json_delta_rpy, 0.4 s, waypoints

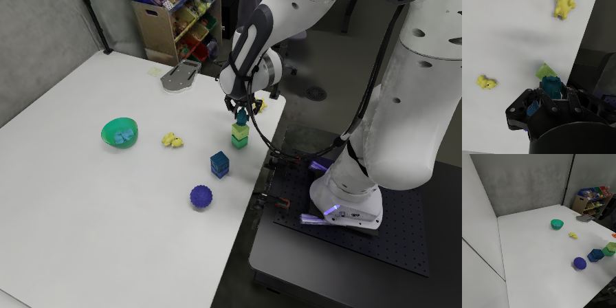R 381 -205 173, 0 1 -100, -99 -13 0, 47. Camera 216 395 838, 18 -52 -83, -94 -34 1

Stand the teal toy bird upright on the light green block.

{"arm": {"position": {"x": 7.4, "y": -12.6, "z": -33.8}, "rotation": {"roll": -0.2, "pitch": 0.2, "yaw": 1.1}, "grip": 0.43}}
